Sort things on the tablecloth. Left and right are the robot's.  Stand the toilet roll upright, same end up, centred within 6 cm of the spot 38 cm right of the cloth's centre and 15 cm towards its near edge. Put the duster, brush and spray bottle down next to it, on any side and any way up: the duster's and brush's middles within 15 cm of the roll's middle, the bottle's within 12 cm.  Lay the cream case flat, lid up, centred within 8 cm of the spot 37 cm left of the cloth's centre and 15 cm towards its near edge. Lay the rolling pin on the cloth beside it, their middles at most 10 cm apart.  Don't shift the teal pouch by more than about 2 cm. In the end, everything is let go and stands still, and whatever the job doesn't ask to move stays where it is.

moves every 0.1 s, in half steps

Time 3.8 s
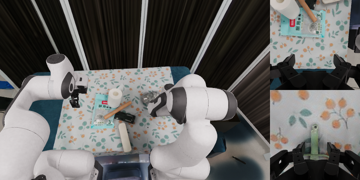C556 R555769379500600500420500440050e557613315 L427698365501600502504502400085e429615245

R506508505
R504502504
R504500504
R504500502
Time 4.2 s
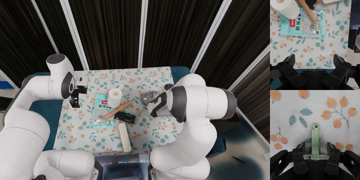C556 R555769379500600500420500440050e557614316 L427698365501600502504502400085e429615245

hold
hold
hold
hold
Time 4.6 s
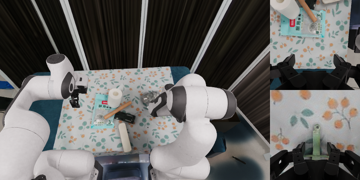C556 R555769379500600500420500440050e557614316 L427698365501600502504502400085e429615245

R498500500500498500460
R498500500500500500460
R500500500500500500460
R500500500500500500467
